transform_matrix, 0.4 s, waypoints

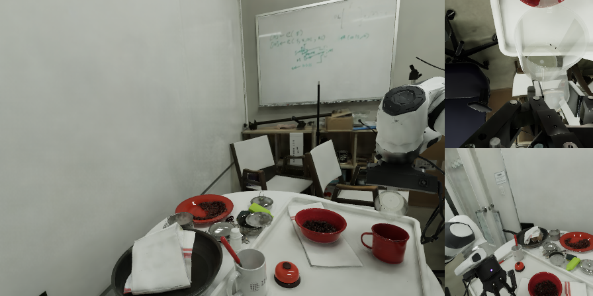R 365 -238 214, -1 -63 -78, 100 -1 -1, 27. Camera 388 575 527, 57 -79 -24, -82 -57 -8
matrix: 0.006 1.000 -0.014 0.365 0.776 -0.013 -0.631 -0.238 -0.631 -0.007 -0.776 0.214; gripper: 0.027

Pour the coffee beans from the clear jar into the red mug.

matrix: -0.221 0.970 0.099 0.359 0.886 0.242 -0.396 -0.269 -0.408 0.000 -0.913 0.210; gripper: 0.000
